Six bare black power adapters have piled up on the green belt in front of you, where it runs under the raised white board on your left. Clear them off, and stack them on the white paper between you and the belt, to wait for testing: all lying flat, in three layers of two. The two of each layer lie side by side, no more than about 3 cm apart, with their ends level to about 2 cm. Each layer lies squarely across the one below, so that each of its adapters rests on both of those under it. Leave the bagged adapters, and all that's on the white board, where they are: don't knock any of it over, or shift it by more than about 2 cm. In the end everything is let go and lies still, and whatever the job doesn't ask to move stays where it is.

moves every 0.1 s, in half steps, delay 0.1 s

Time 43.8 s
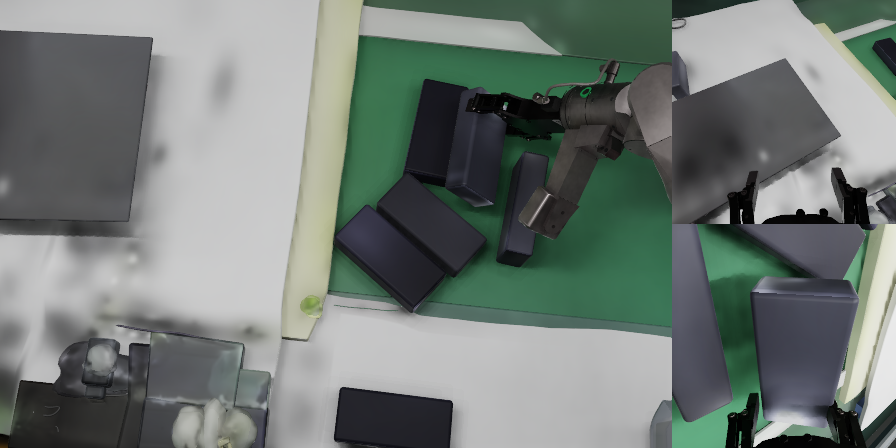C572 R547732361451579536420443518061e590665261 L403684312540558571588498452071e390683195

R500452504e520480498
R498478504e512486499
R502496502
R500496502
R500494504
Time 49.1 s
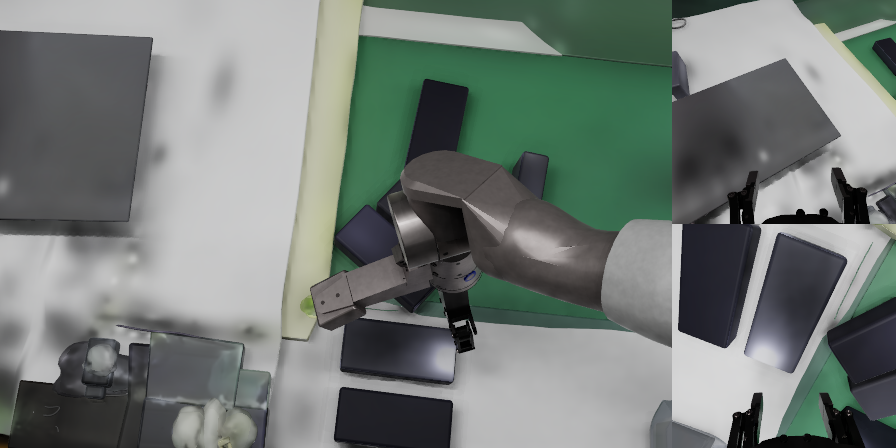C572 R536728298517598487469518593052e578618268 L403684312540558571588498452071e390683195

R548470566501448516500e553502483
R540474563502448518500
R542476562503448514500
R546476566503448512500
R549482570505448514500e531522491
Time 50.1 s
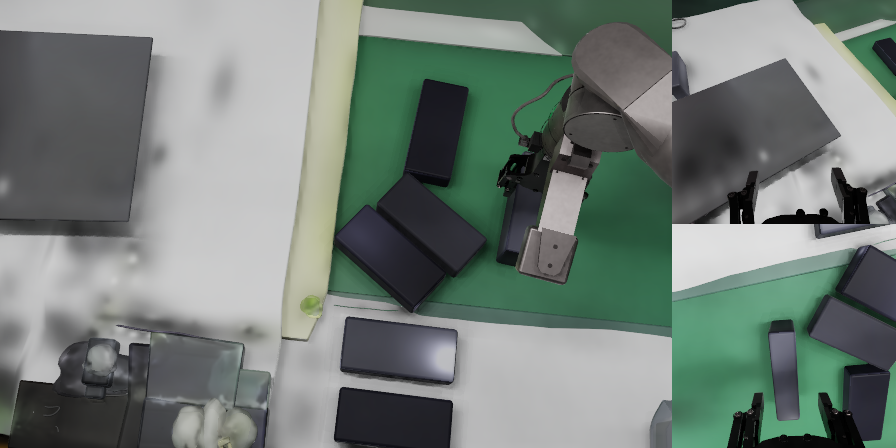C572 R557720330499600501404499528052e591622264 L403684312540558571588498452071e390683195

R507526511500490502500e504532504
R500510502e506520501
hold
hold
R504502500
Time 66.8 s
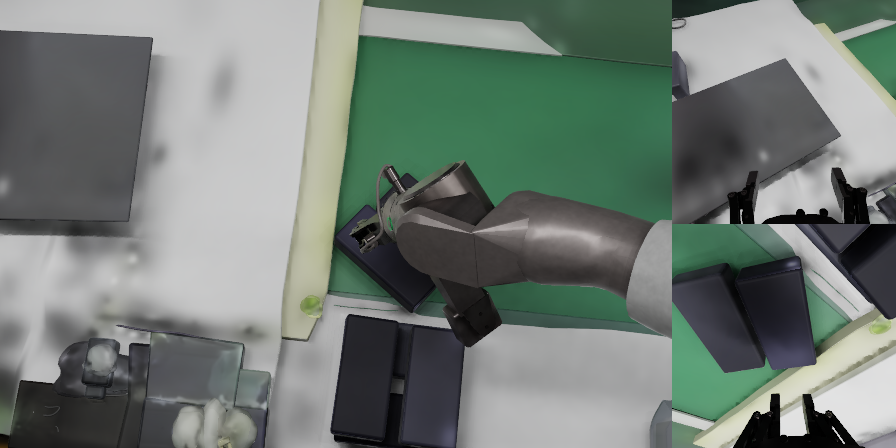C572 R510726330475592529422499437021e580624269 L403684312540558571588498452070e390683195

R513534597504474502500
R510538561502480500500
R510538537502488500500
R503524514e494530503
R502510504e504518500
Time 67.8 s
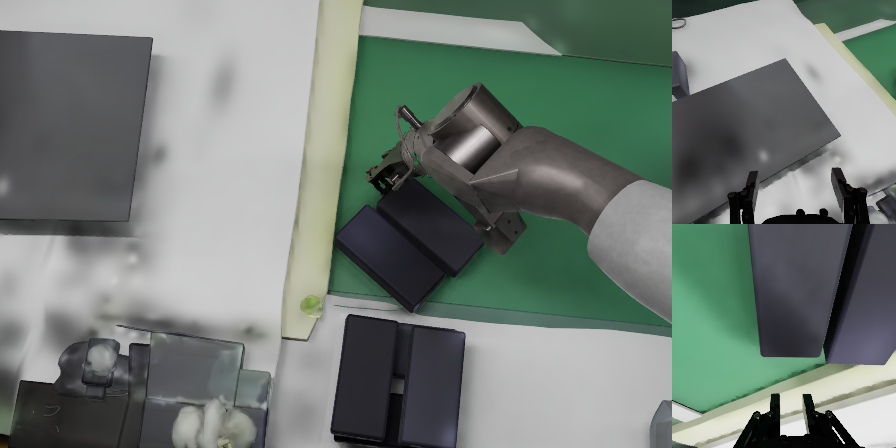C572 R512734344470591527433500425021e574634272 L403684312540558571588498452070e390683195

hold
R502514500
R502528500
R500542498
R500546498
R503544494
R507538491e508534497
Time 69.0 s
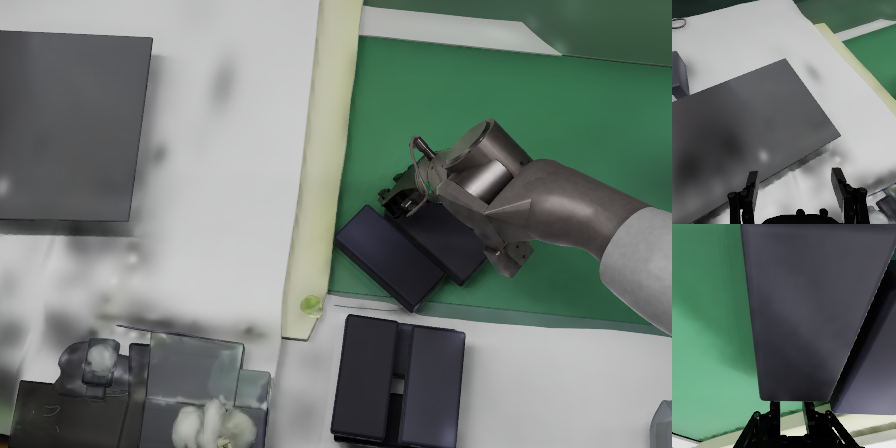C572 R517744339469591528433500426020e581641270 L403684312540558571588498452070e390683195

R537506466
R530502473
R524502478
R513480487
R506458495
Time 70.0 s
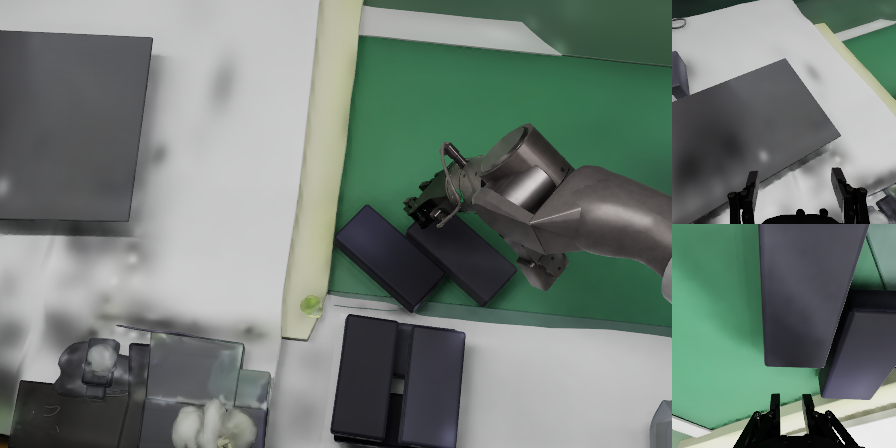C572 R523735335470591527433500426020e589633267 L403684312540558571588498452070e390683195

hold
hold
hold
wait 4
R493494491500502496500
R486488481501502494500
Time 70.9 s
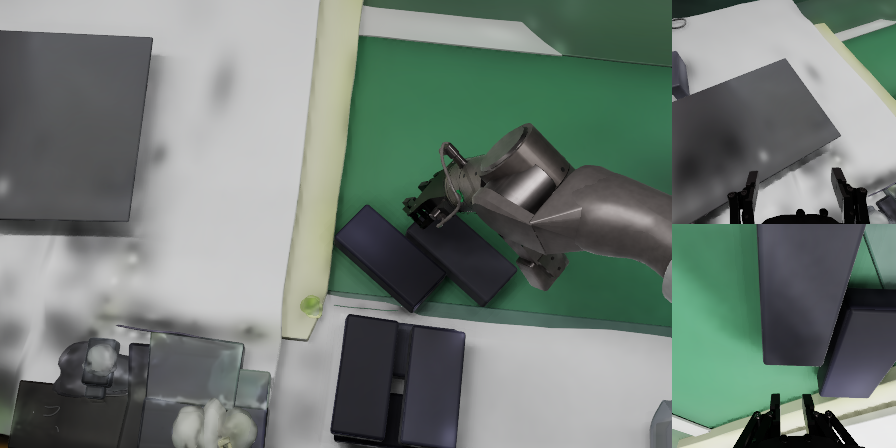C572 R523735334471592527432501426020e589632267 L403684312540558571588498452070e390683195

R467476465501500488540
R459468452500500482540
R445464445502498480537
R444466443502500478518
R452486458500498484507
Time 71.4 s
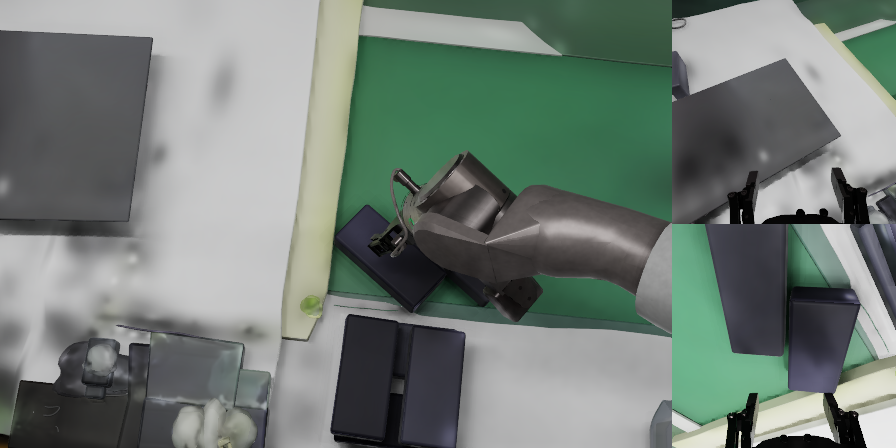C572 R514728322488595528431512428068e584628269 L403684312540558571588498452070e390683195

R464502479501496490500
R487508493
R496506496
R502504500
R502504500
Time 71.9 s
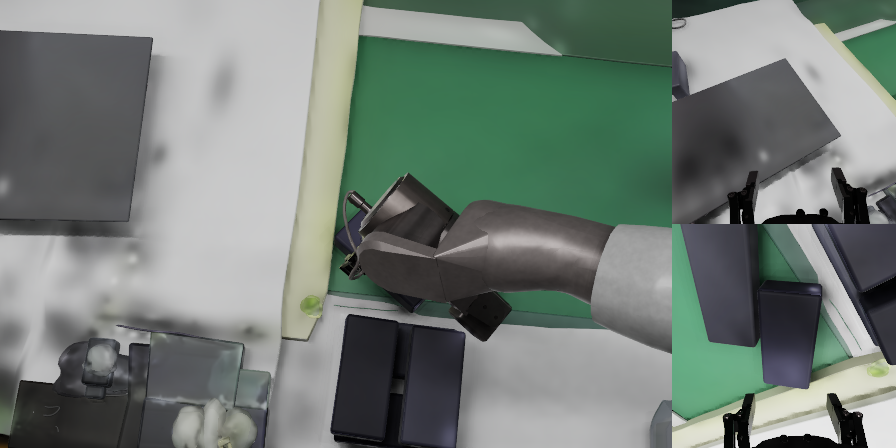C572 R510728319491596528433515427068e578627270 L403684312540558571588498452070e390683195

R502504500
R502504500
hold
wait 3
R499516506
R497530510
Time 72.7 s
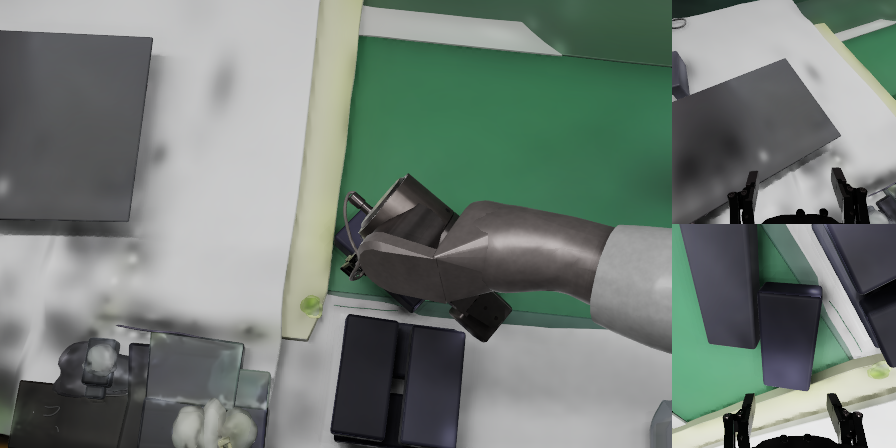C572 R510729320491596528433516427068e578628271 L403684312540558571588498452070e390683195

R497546510
R495552513
R499546506
R500538500
R504522504
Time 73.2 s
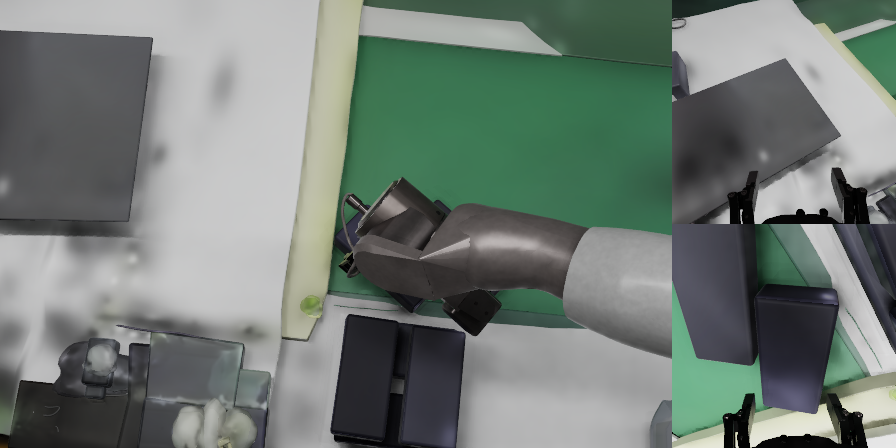C572 R510740323492595529433516427068e575634272 L403684312540558571588498452070e390683195

R509508507
R507510505
R504520502
R500522498491500509500
R498518496484500518500e518522496
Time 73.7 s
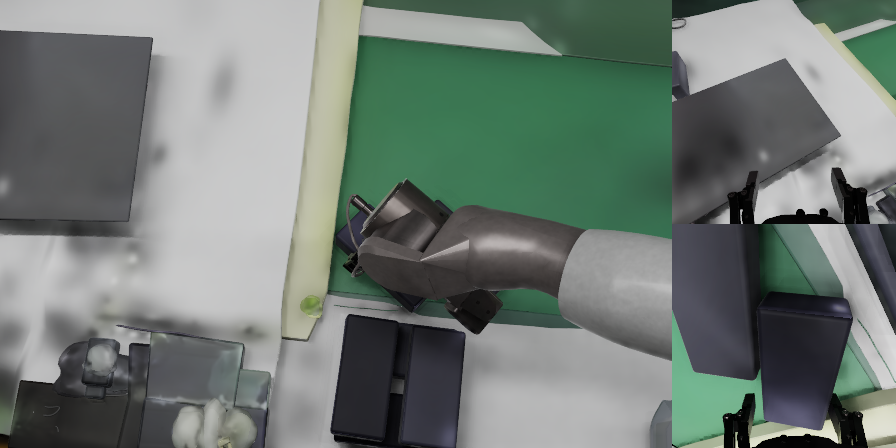C572 R510743323490596527433514427068e575637272 L403684312540558571588498452070e390683195

R504510502485502515460e518518496
R500506498487502511460
R498502498492502505460
R498502496498502502460
R498486496500500500460
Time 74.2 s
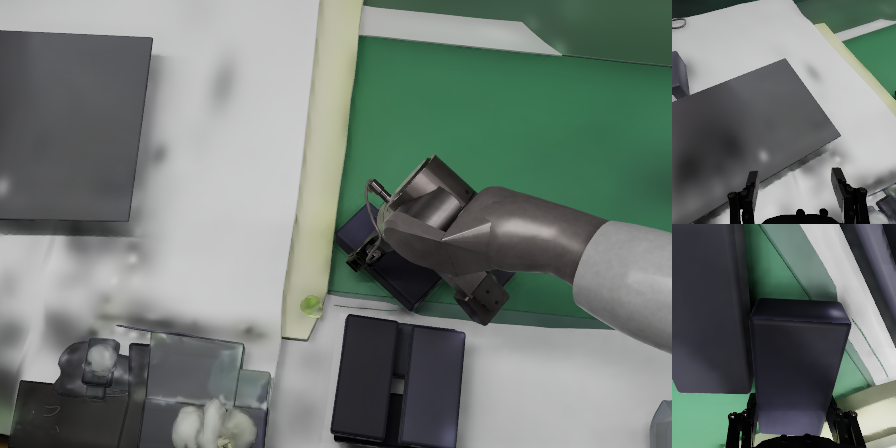C572 R510745323481597518432500427060e577639272 L403684312540558571588498452070e390683195

R500470496
R498444500
R497426506
R495448507
R497476506
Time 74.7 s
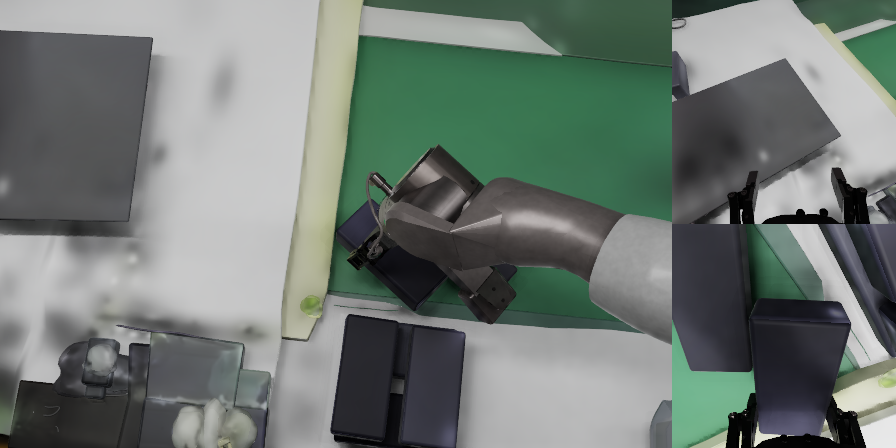C572 R510735323481597518432500427060e579634271 L403684312540558571588498452070e390683195

R498494502
R498494502
R498494502
R498494502
R498494502
R498496500
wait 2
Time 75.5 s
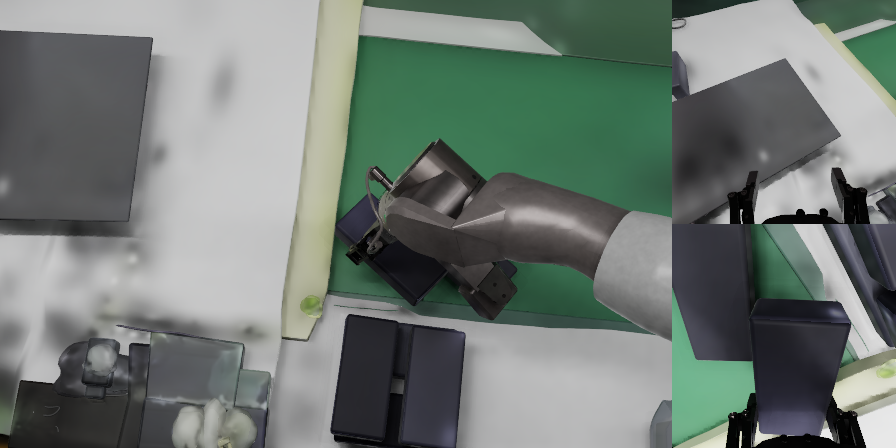C572 R510735323481597518432500427060e580632271 L403684312540558571588498452070e390683195

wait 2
R500478498500494500490
R500458496498488500490
R500430478500476500490
R502414458502466500490
R502428419500454500490e531418471
R504448393502448500490e533424467
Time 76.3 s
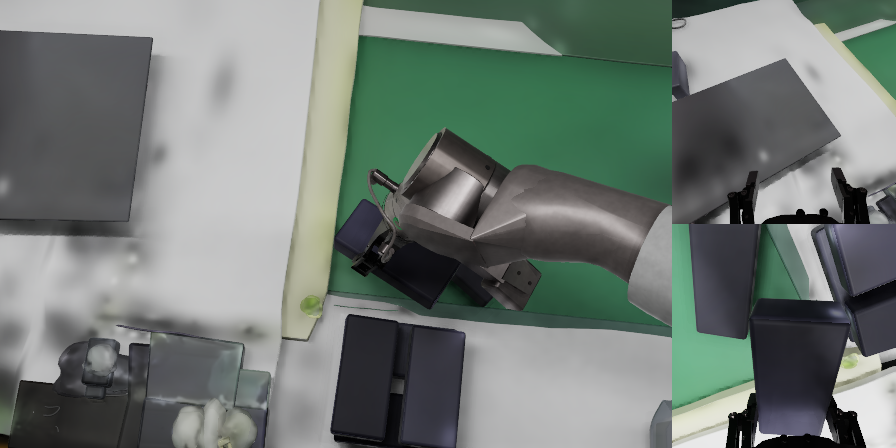C572 R509719313477597512453499412060e584622267 L403684312540558571588498452070e390683195

R511490380500450498490
R507518385500456500490
R506544417498470500490
R505552447498480502490
R504546478500492500490
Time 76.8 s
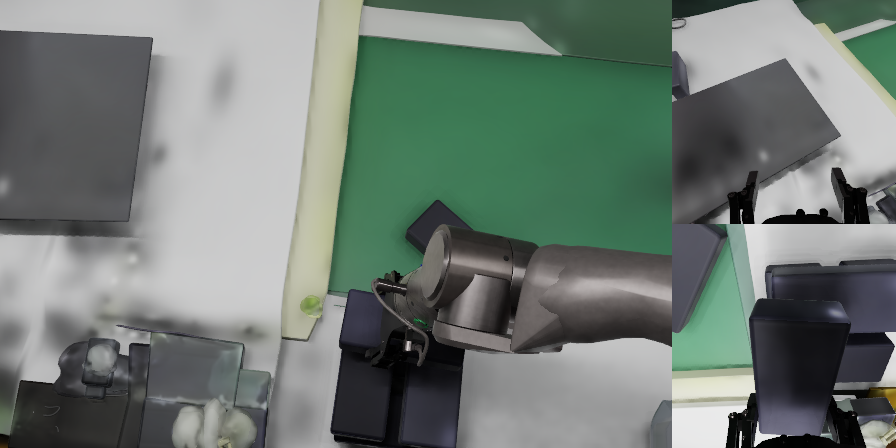C572 R510723290473596505486501401060e590616263 L403684312540558571588498452070e390683195

R503538486
R499522494498500500514e505524506
R502512498498500500510e506520503
R500504500498500500508
R502506498
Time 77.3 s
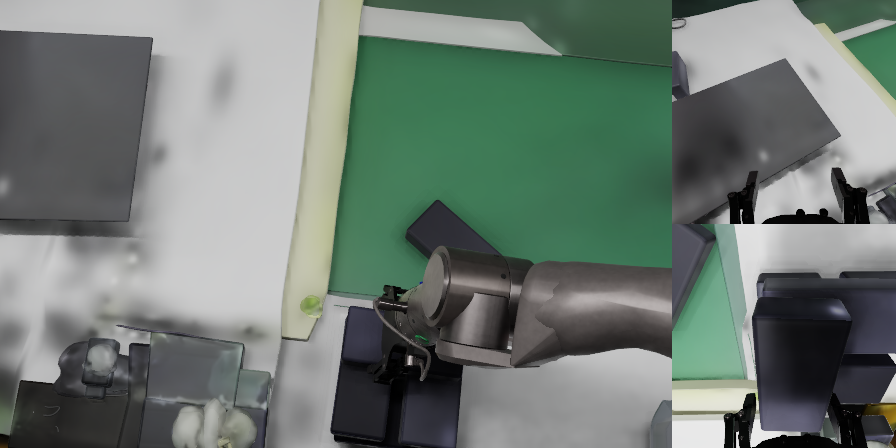C572 R511727289474596504487501401067e590619264 L403684312540558571588498452070e390683195

R502506498
R502506496
R502504498
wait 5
R500492500
R500484500
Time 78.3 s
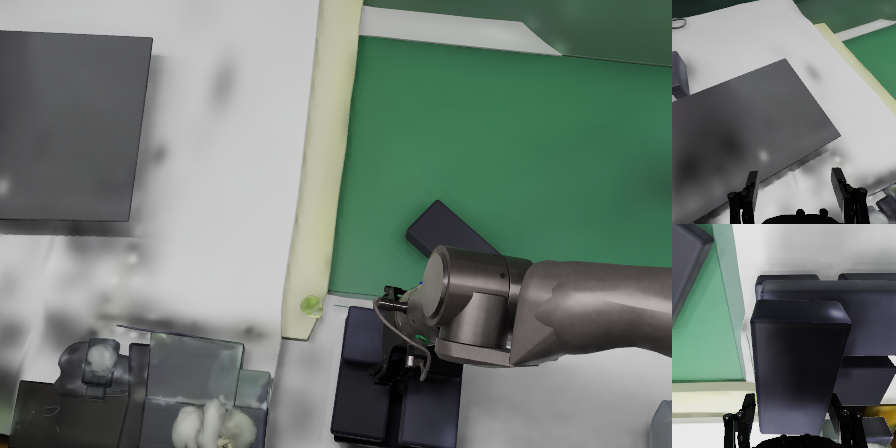C572 R511728289474597503487500401068e590619264 L403684312540558571588498452070e390683195

R498468502
R498460500
R516456521502510498500
R534458537501520494500
R556468565505534489500
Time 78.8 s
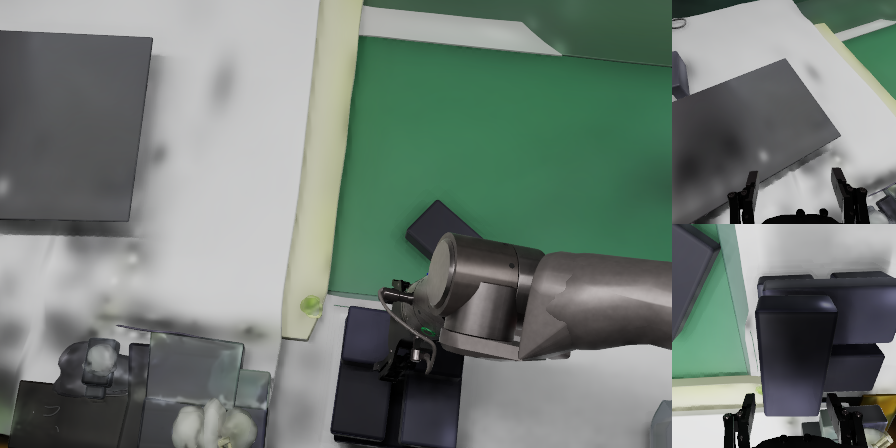C572 R514721290476597503482499402068e591616262 L403684312540558571588498452070e390683195

R572480584507544485500
R577498587508550483500
R572512586509552485500e488498505
R559536569507544489500e479508514
R554548565511538487500
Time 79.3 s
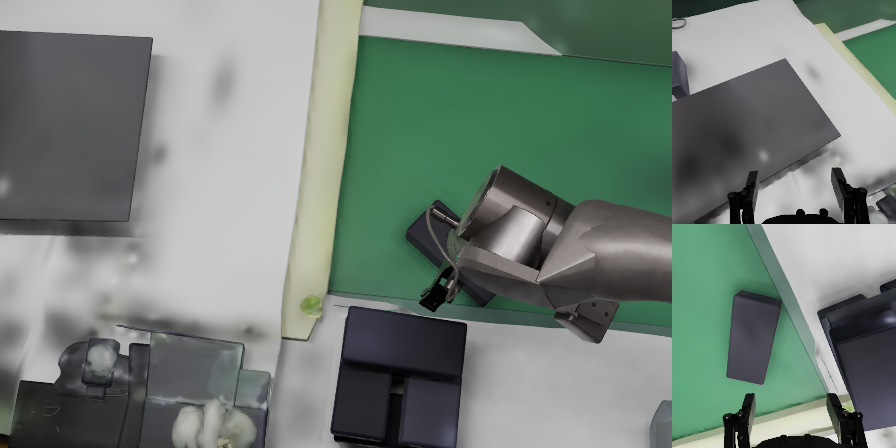C572 R531720310493599515445509417068e592616262 L403684312540558571588498452070e390683195

R532552539505526491500
R512548519502514496500
R503526508502506500500
R500510500
hold
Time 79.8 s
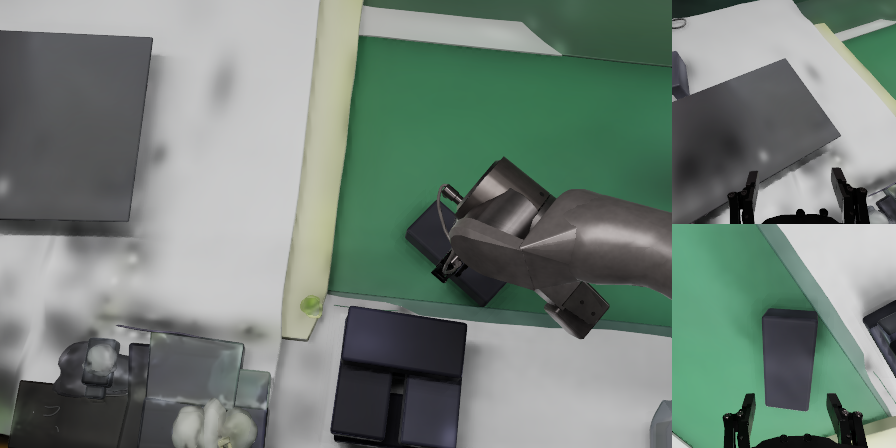C572 R537730318501598520432515428068e589621265 L403684312540558571588498452070e390683195

hold
hold
R500514500
R500528504
R503544506
R501550506
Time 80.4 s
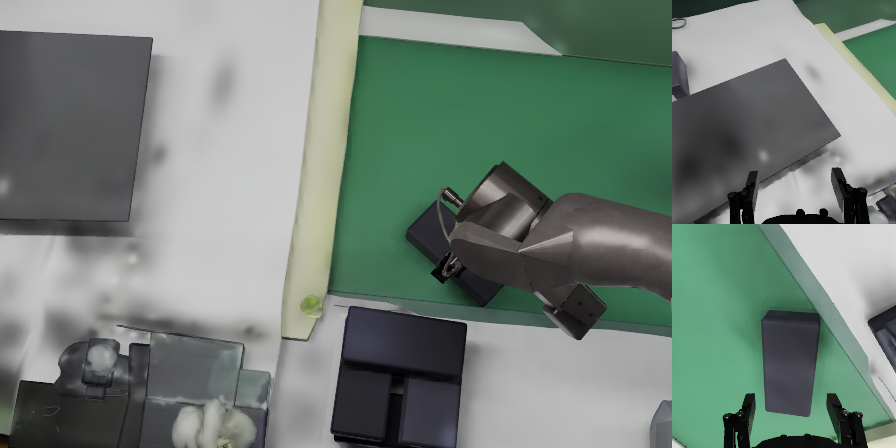C572 R537733318501598521432516428068e589623266 L403684312540558571588498452070e390683195

R502546502
R502538502
R505520508e504526502
R509506511e508520499
R505510508
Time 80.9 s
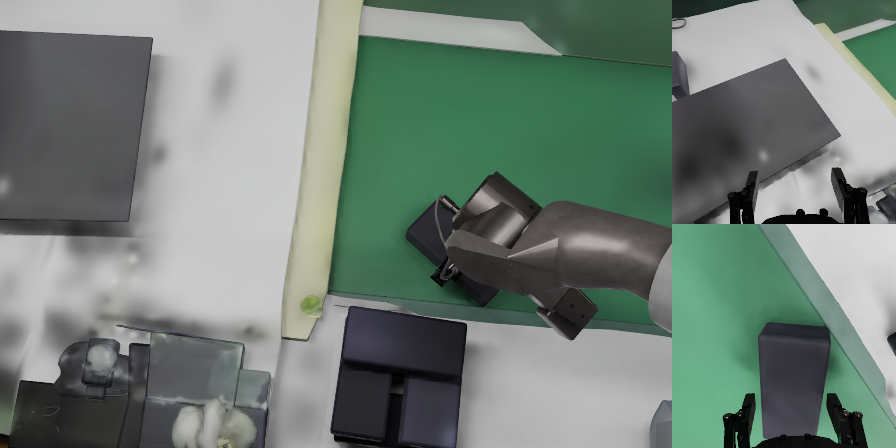C572 R538742319501598520432515428068e587630268 L403684312540558571588498452070e390683195

R503520506
R502520504493500507500
R502516502483500514500
R504508504485502513460
R502506502489502511460
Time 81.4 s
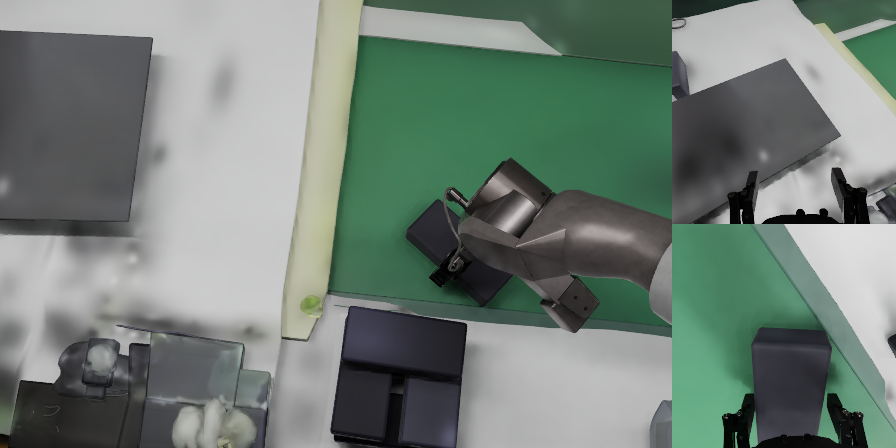C572 R537746319492599511432503427060e588633268 L403684312540558571588498452070e390683195

R502502504494502505460
R502504502500502500460e506512497
R502488502502500500460e512502495
R502474502
R500450504
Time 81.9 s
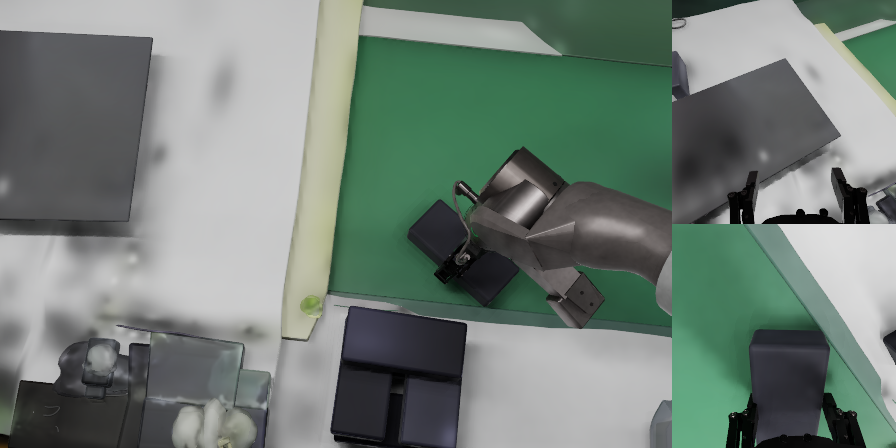C572 R538744319491599508431500427060e589633267 L403684312540558571588498452070e390683195

R497432506
R497452510
R497478508
R496494502
R496494504
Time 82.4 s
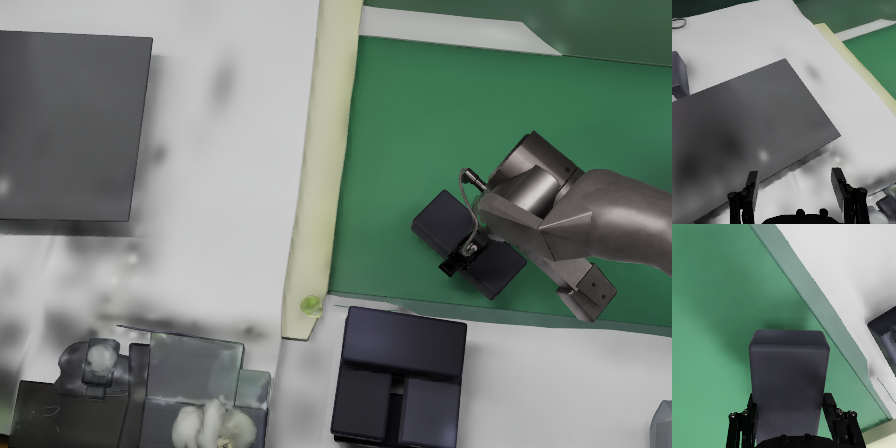C572 R538737319491599509431500427060e591629266 L403684312540558571588498452070e390683195

R499494506
R498494504
R498494504
R498496504
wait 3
R498476498500498500490
R498454496498494500490
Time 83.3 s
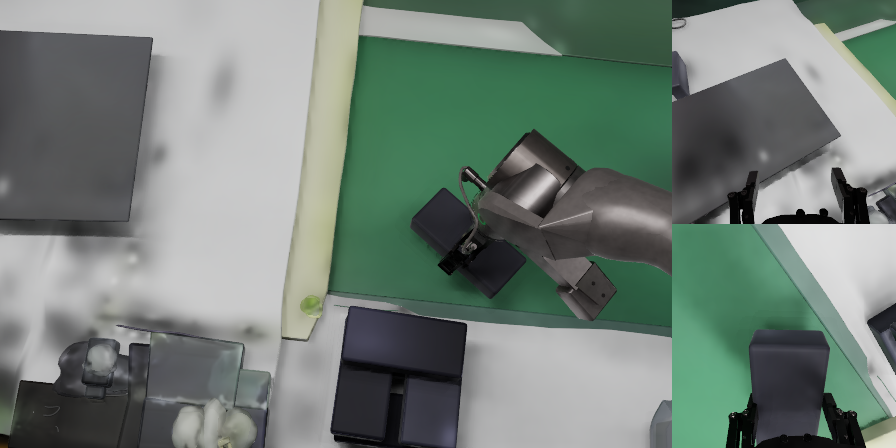C572 R538736319490599509432500427060e591627265 L403684312540558571588498452070e390683195

R490420483500486500490
R487398469502480500490
R470396439502472500490e509412467
R460404417502468500490e502410462
R454434392500464498490
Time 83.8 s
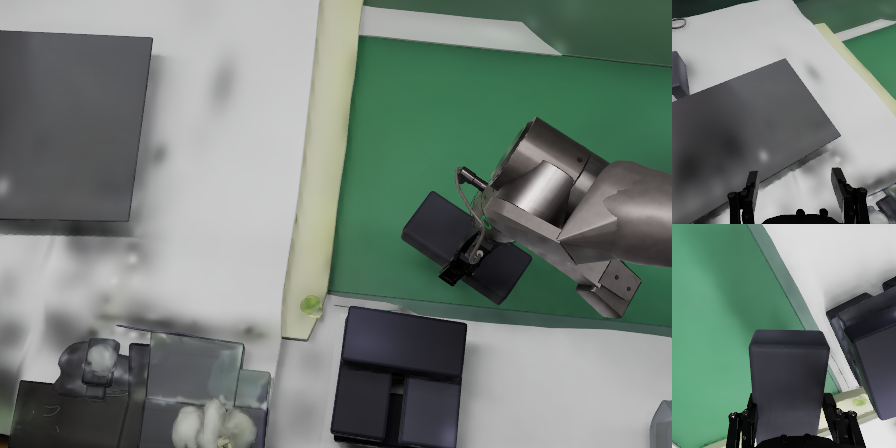C572 R533715310489599507445499417060e593614260 L403684312540558571588498452070e390683195

R451458382500464498490
R448490372500464500490
R446510373500464500490e479468492
R451544382498468500490e463484512
R462568397500472498490
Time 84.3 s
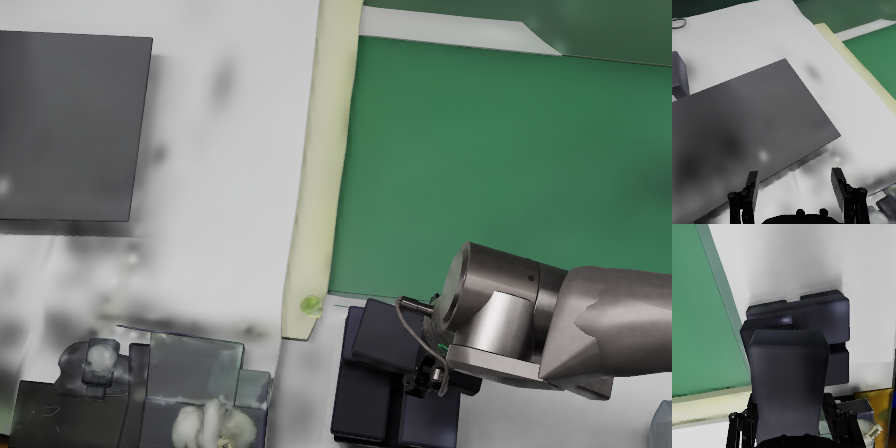C572 R519710280487599504473500404060e591604256 L403684312540558571588498452070e390683195

R479580428498480498490
R490580453496486498490
R498560480498494498490
R501542488
R502522496498500500514e509528509
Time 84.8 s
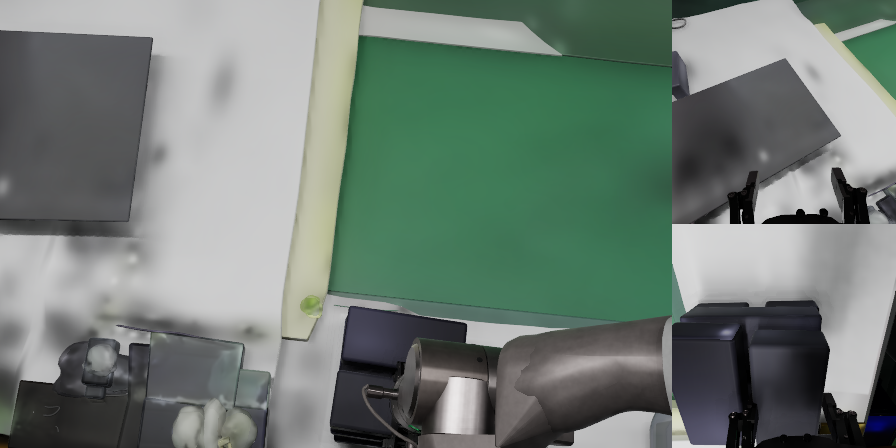C572 R515725268488599502486501401060e584609263 L403684312540558571588498452070e390683195

R502512496498500500511e513524505
R500504496498500502509
R502504496
R501504494
R501504494
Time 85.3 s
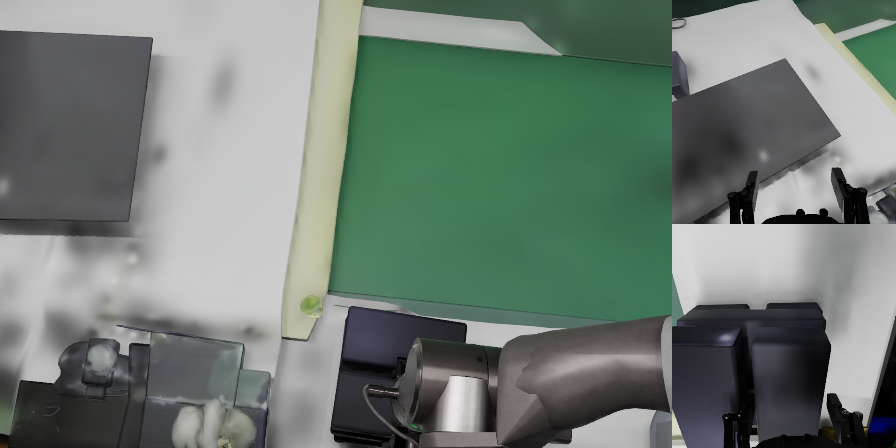C572 R515727269487599502486500401068e585612264 L403684312540558571588498452070e390683195

R502504496
R502502496
hold
hold
hold
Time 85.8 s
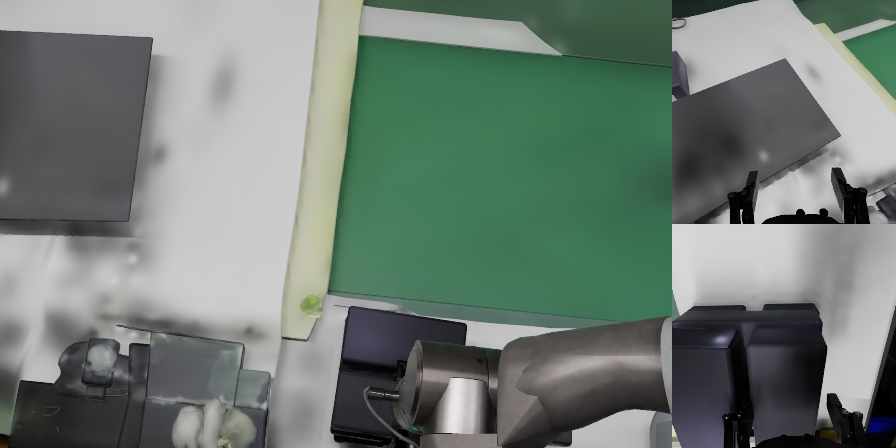C572 R515728268487599502486500401068e586612264 L403684312540558571588498452070e390683195

hold
R500492500
R500484500
R498470502
R498460504
R523452508
R547448512
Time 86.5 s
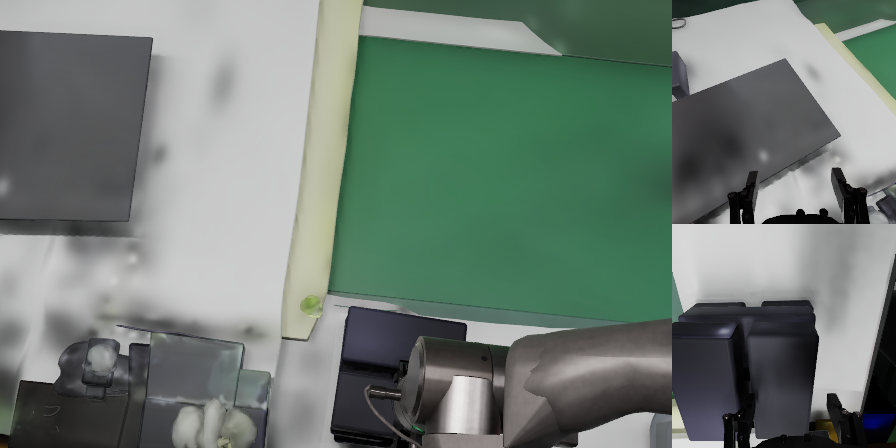C572 R517721267487599500487499401068e590608259 L403684312540558571588498452070e390683195

R574452517
R590454520
R576464517
R552472515
R525484508
